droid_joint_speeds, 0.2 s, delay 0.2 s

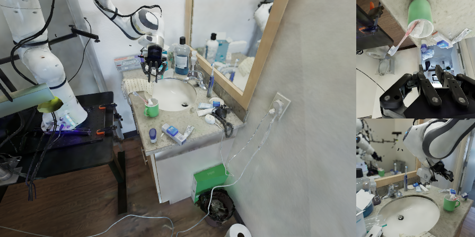R joints 32 10 -18 -123 -39 99 141, 456 -53 210, -25 -73 -64, 95 -33 0, 33. Camera 378 -809 658, 20 70 -69, 96 -26 1

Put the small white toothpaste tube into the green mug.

[0.01, 0.00, -0.01, 0.00, 0.00, 0.00, 0.00, 0.63]
